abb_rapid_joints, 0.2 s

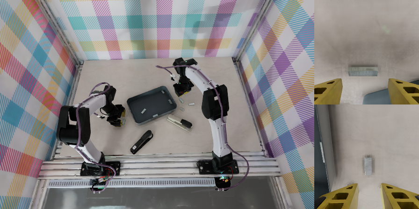R joints 21 131 117 -77 0 -8, 414 -145 72, -1 0 -100, 49 -87 0, 23. L joints -8 97 57 -51 18 -87, 268 214 30, -6 -30 -95, 98 -18 0, 50. Camera -164 2 951, 50 0 -87, -1 -100 -1
T_ROB_R: MoveAbsJ [21.2,130.5,117.2,-76.8,0.3,-7.6], vmax, fine, tool0;
T_ROB_R: g_MoveTo 22.6;
T_ROB_L: MoveAbsJ [-7.9,96.9,57.1,-50.5,18.1,-87.3], vmax, fine, tool0;
T_ROB_L: g_MoveTo 50.1;

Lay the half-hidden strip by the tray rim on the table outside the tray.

T_ROB_R: g_MoveTo 23.1;
T_ROB_L: MoveAbsJ [-12.2,96.4,69.8,-65.2,16.6,-83.2], vmax, fine, tool0;
T_ROB_L: g_MoveTo 50.6;
